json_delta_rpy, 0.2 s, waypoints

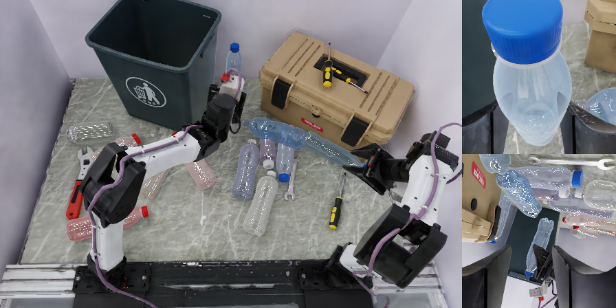R 265 -349 190, 47 38 -80, -82 51 -24, 47. L 470 -6 200, 96 -18 -22, -21 -97 -12, 50. Camera -175 14 957, 52 -3 -85, -2 -100 3

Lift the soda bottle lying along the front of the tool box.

{"right": {"position": {"x": -10.4, "y": -51.6, "z": -29.0}, "rotation": {"roll": -14.5, "pitch": -0.1, "yaw": -6.7}}, "left": {"position": {"x": 39.4, "y": -9.1, "z": -31.7}, "rotation": {"roll": -2.2, "pitch": -2.4, "yaw": -6.0}, "grip": 0.11}}
